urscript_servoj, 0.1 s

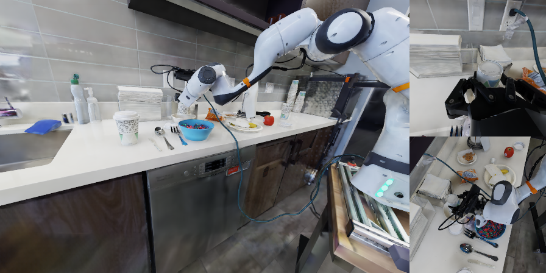R joints 15 48 1 -73 -92 141 -71, 882 142 148, 81 -42 -40, -45 -89 3, 68. Camera 249 741 259, 57 -74 -36, -77 -63 8
servoj([0.2599, 0.8304, 0.0207, -1.2785, -1.5994, 2.4522, -1.2323])
rq_move(58)

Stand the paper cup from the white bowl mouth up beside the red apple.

servoj([0.2608, 0.8391, 0.0212, -1.2661, -1.5988, 2.4487, -1.2349])
rq_move(60)
